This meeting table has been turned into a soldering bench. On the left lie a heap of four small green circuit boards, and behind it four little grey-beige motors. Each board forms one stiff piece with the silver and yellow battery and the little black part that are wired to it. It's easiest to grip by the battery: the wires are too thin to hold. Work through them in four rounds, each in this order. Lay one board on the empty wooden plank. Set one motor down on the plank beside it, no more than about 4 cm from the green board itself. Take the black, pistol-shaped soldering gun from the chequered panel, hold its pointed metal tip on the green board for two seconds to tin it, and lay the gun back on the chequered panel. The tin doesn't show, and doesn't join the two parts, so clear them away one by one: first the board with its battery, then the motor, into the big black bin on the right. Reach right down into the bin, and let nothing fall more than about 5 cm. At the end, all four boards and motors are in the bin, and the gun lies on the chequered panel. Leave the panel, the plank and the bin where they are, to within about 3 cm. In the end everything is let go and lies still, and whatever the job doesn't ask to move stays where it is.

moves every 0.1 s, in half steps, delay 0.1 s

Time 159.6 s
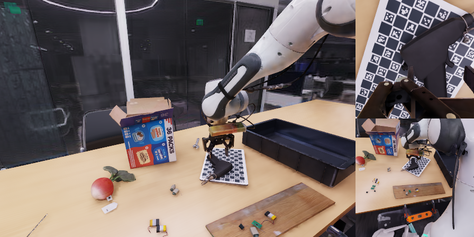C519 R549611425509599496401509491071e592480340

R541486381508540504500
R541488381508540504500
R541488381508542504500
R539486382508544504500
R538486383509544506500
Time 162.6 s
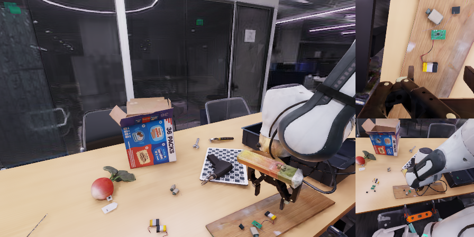C519 R570608357501600497437503578071e615455298

R501494492507500503500
R503494493
R502496496
hold
R502500503
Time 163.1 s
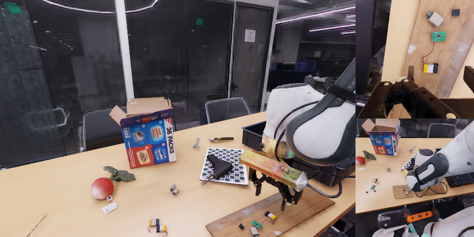C519 R570607355500600500437500578071e616455295

R502502506
R502502506
R501504504
R501504504
R500504503
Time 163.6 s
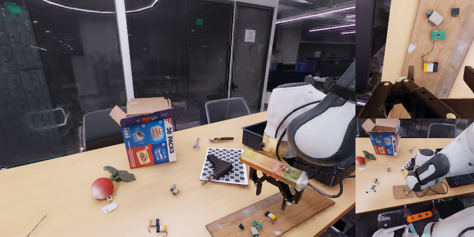C519 R571607356500600500438500578071e617455295

R500504503
R500504503
R500504503
R515518514499504498481
R531532527500508500481
R532546529500506500483
R530556525499504498493
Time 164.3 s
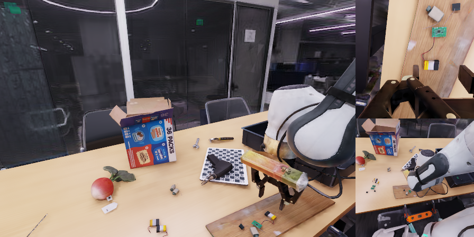C519 R573609357500600500440499580055e615455297

R522560517
R511556512
R505548511
R504540512
R504532512
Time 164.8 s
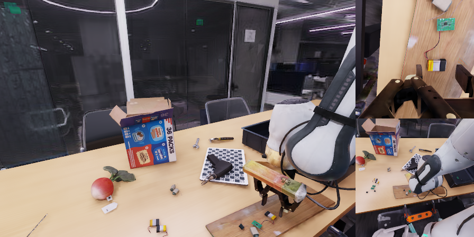C519 R575619359500600500441500581052e608458308

R502528510
R504524509
R504522509
R504518509
R504516509
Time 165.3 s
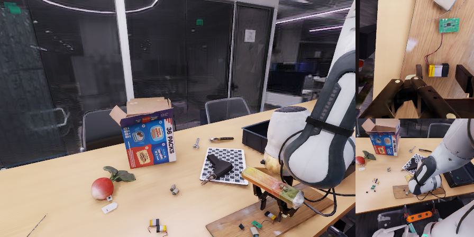C519 R575623359500600500441500581052e604460313

R504514509
R504508509
R505504507
R505502507
R505500507
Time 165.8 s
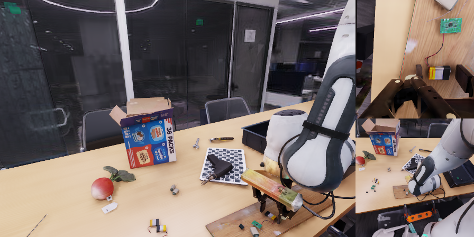C519 R575625359500600500441500580052e603461315

R505500507
R505500507
R503500505
hold
hold
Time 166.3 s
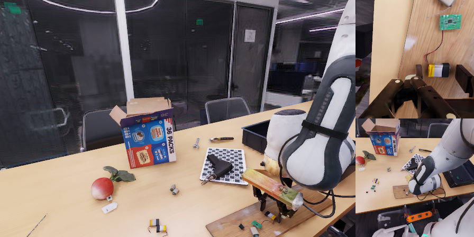C519 R576625360500600500440500580052e603461315

hold
hold
hold
hold
hold
hold
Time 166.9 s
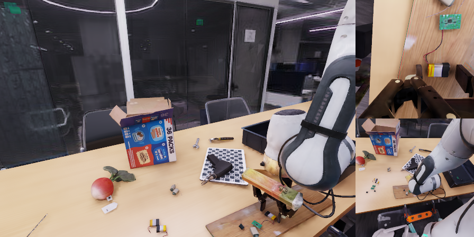C519 R576625360500600500440500580052e603461315

hold
hold
hold
R500500500500500500460
R500500500500500500460
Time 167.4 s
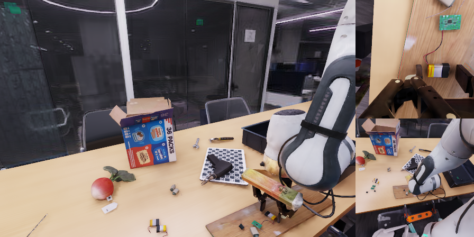C519 R576625360500600500440500580051e603461315

R500500500500500500460
R500500500500500500460
R500500500500500500469
R500500500500500500470
R500500500500500500470
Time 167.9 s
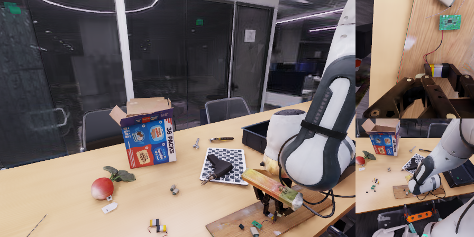C519 R576625360500600500440500580030e603461314

R500500500500500500470
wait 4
R500472500
R501444502
R513422515500506500490
R524406527500512500490
R540408543501520502490
R551416552501524502490
R559430559500526500490
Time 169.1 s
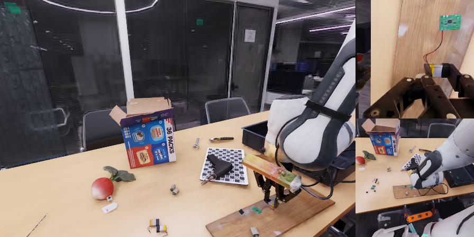C519 R578614365500600500445500584030e610457307

R564442563499526498490
R564452567499524498490
R565458572499520498490
R566464573499520498490
R566466573499518498490
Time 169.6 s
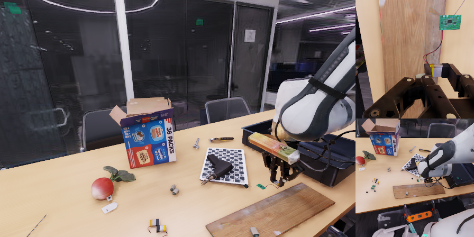C519 R588606378499600501459499591030e616456303

R567470575498520497490
R567474575496520498490
R567480575496522498490
R567482578496522498490
R565486579496524498490
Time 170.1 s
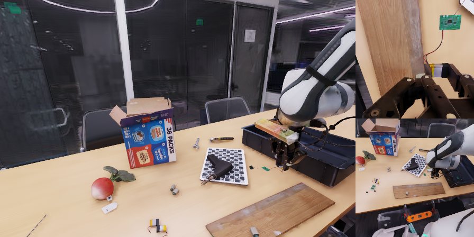C519 R600600392499600502472498596030e618456306

R565486579496524498490
R565488579494524499490
R565488579494524499490
R564490580494524499490
R564490580494524499490
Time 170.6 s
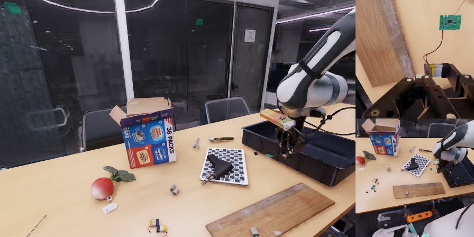C519 R611596406500600502488498599030e617458312

R565492582494524499490
R565492582496524501490
R565494582497524500490
R565496582496524498490
R565498582494524499490
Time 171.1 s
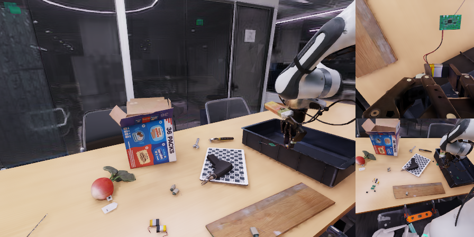C519 R623593422500600502504498600030e616462322

R563500583494526499490
R564502584494526499490
R564504584494526499490
R564510584496528501490
R564516584496530501490
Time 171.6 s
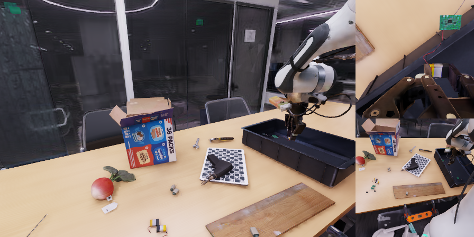C519 R633591435500600502516498599030e615467332

R563528583496532501490
R562536581494534499490
R557554577494532499490
R553566572494528499490
R544584559496520501490
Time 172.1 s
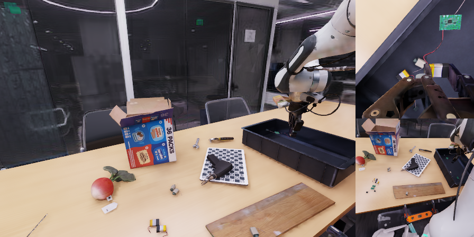C519 R645596450500600502534498594030e615478345

R536596548496512501490
R524602534496508501490
R513596525497506502490
R507582520
R504568517
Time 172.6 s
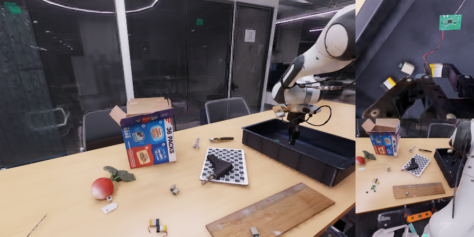C519 R649610454501600499538501592030e616488354

R505556514
R504546512
R504540512
R502534510
R504532509
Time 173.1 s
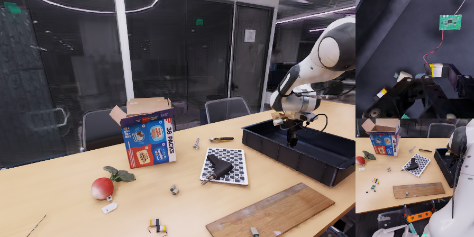C519 R649619455502600498539501592030e616494357

R503532508
R503532508
R503532508
R503526508
R503520508
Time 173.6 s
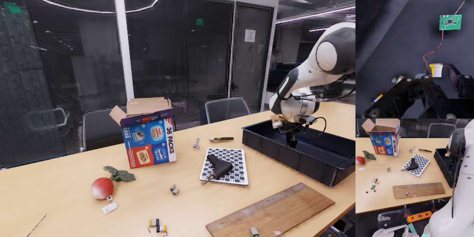C519 R649622455502600498539501592030e616496359

R503516508
R503512508
R503510505
R504508502
R501504502
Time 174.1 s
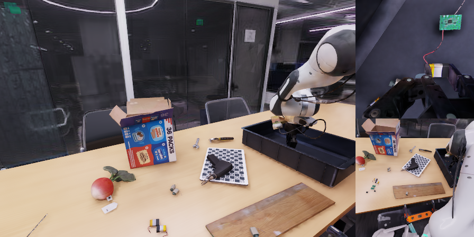C519 R649624456500600499540500592030e617497359

hold
hold
hold
hold
hold
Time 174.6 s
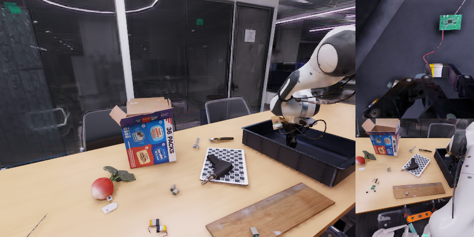C519 R649624457500600500540500592030e618497360

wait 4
R500500497500500500520
R500500497500500500520
R500498497500500500520
R500498497500500500514
R500472497500500500505
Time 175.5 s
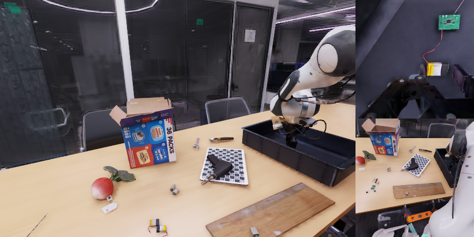C519 R649624457500600500540500592047e618497359

R500444497
R496402491
R489366481
R475364461496498501500
R466376441494496499500
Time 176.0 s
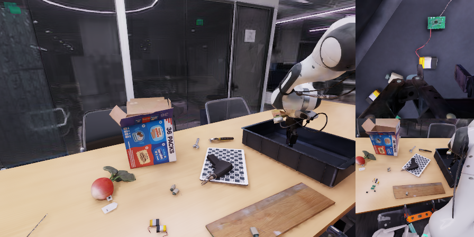C519 R649614459500600502540498592049e617492357

R455404419493480497500
R449428404493466497500
R442448394492456499500
R440458391494454499500
R440468391496454498500
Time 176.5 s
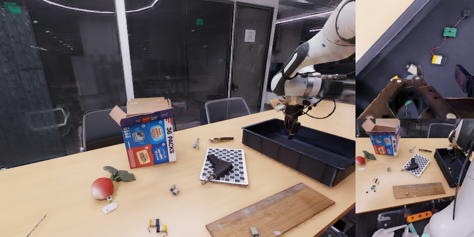C519 R641598451500600501524499597049e615479346

R437476393499456498500
R434484392499456498500
R434488395500458500500
R435490397502456499500
R436490398502454499500
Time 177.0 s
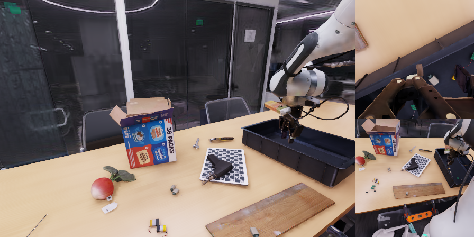C519 R629597435500600499497501600049e613470335

R436490398502452499500
R437490400502452499500
R438490402503452500500
R439492403503454500500
R439492403503454500500
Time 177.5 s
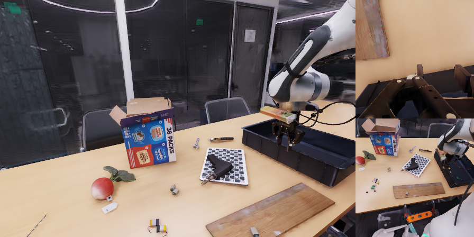C519 R616598419500600498466501594049e614463324

R440492405504454499500
R439492406504454499500
R439492406504456499500
R440494408503456500500
R441494409503456500500
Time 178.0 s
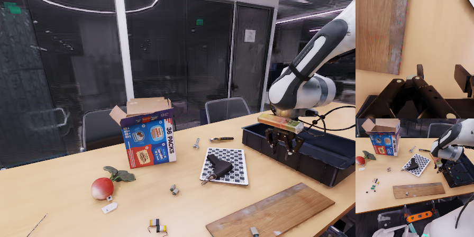C519 R605599406500600498444501583049e614459316

R442494411504456499500
R442494411504458499500
R442496411504458499500
R441496412504458499500
R442496414504458499500
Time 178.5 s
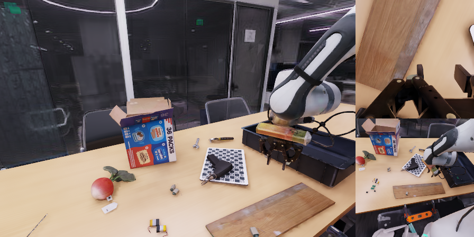C519 R592601390500600498423501564049e615457307

R443498415504460499500
R443498415503460500500
R444498417503460500500
R444498417506462501500
R444498420506462501500
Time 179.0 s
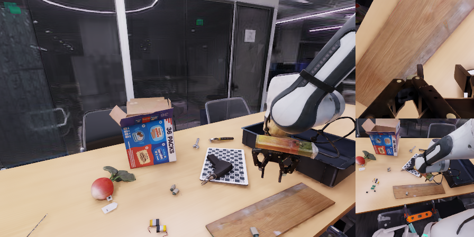C519 R581603376500600498411501545049e615456302

R444500417506462501500
R445500419504462499500
R444500420503460500500
R446500423504458502500
R462496446504470502500
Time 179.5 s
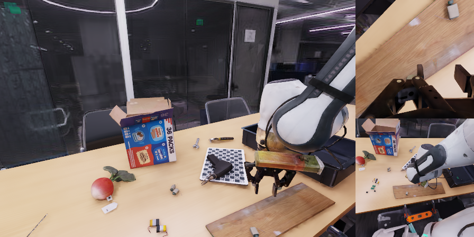C519 R568606361501600498402501521049e614455298

R467496450504474502500
R471496455504476502500
R469496456504476502500
R474494462504480502500
R477494467504484502500
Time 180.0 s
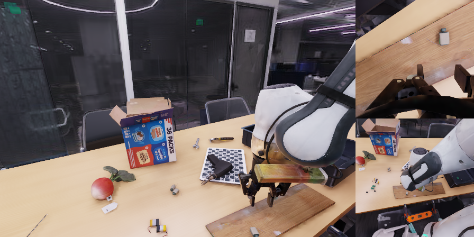C519 R562607352501600499400501505049e613455297

R483494473501486502500
R484494474501486502500
R487494478501488502500
R487494478501490502500
R487494478502490503500
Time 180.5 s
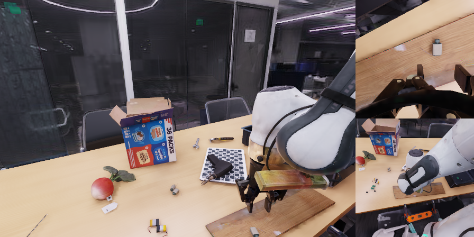C519 R559608349501600499400501498049e612455296

R487494478502490503500
R489494481502492503500
R492494486
R496494491
R497494492
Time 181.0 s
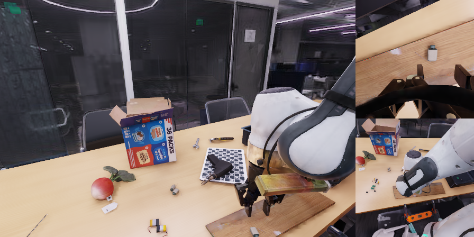C519 R557608347501600499400501494049e612455296

R498492494
R498492494
R498492494
R499492496
R500494497
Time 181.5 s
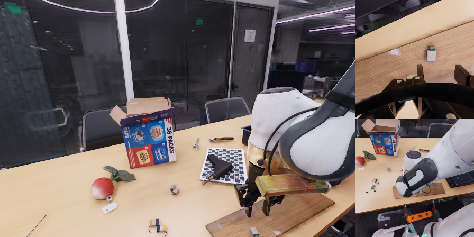C519 R557608346500600499400500493049e612455296

R502496499
hold
hold
hold
hold
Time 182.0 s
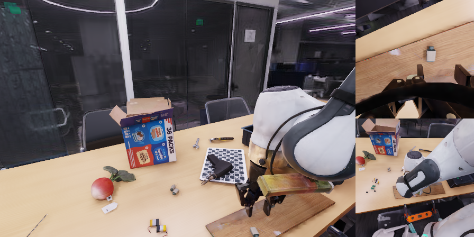C519 R557607346499600500400499493049e613455295

hold
R500530500499502498494
R500552500499502498494
R500556500499502498495
R500564500
R500564503
R498560504
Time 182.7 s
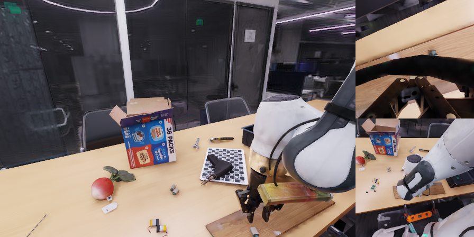C519 R557614345499600500400499493043e608456300

R496554505
R496546508
R494536509
R494530512
R494528512
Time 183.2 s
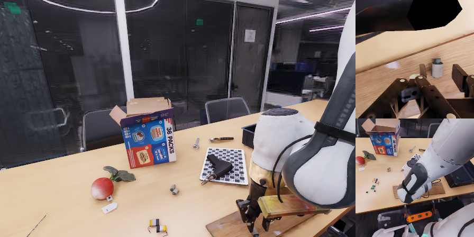C519 R558620344499600500400499493043e602458305

R494530512
R494532512
R494530512
R495524513
R496518512
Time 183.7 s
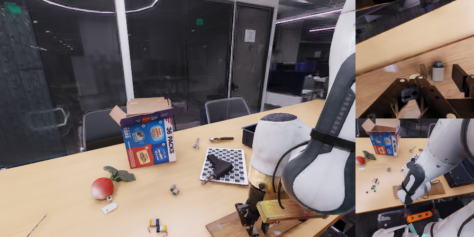C519 R557623344499600500400499493043e599460308

R496514512
R496512512
R496512512
R497510510
R497510507
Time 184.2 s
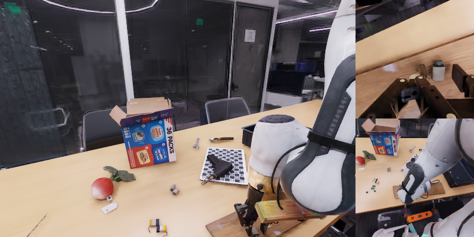C519 R557624345499600500400499493043e598460309

R497506502
hold
hold
hold
R500496497
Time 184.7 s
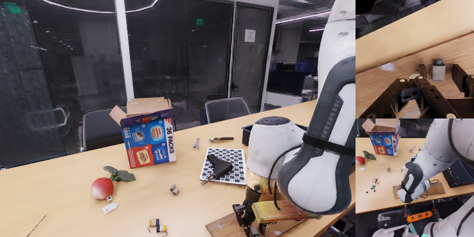C519 R557625346500600499400500494043e596461311

R502496499
R502496499
R502496499
R502496499
R502496499
R502496499
R502496499500500500460
R502496499500500500460
R502496499500500500460
R503498498500500500469
R503498498500500500478
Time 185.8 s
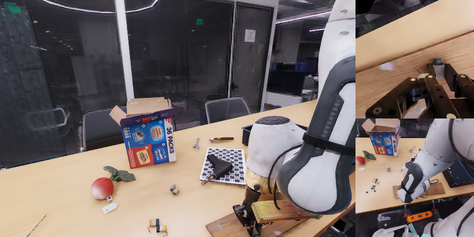C519 R556625346500600500400500494020e596461311

R505500497500500500482
R503500498500500500482
R502500499500500500482
hold
hold
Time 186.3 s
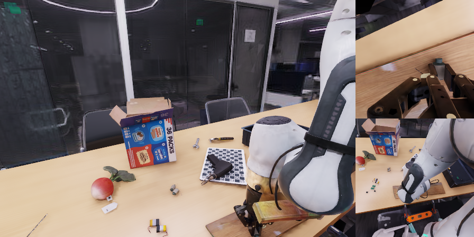C519 R557625346500600500400500494018e597461310

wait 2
R500474500
R501446502
R527418520500494500490
R552398539499488498490
R572406554499484498490
R583422562499484498490
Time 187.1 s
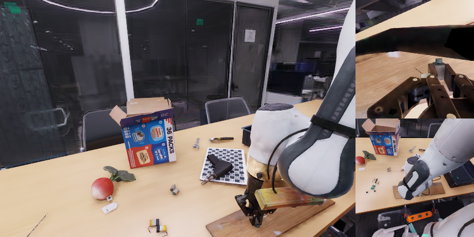C519 R560614351500600501400500490018e606457303

R584442561497484500490
R583460559497484500490
R581470560497486500490
R580476561498486497490
R579478564498486497490
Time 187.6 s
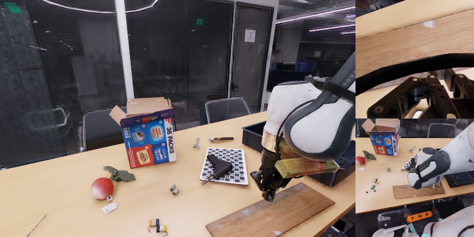C519 R573606361499600501401499484018e617455297

R578476570498484497490
R580476576498482497490
R580476578498482497490
R581476580498482497490
R581478580498482497490
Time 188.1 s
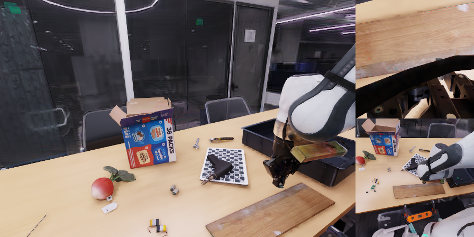C519 R587602373498600501403498475018e622455296

R582480579497482495490
R582482579497482495490
R584486581497482495490
R585490582497482495490
R583492583497484495490
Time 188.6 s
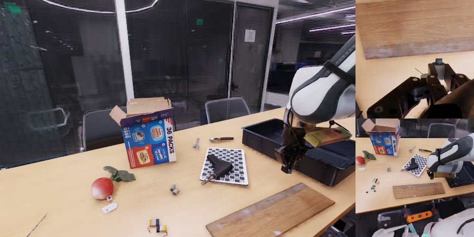C519 R599598384498600502406499467018e624455298

R583494583494484495490
R581496585494484495490
R581496585495484496490
R583498586495484496490
R584498585495484496490
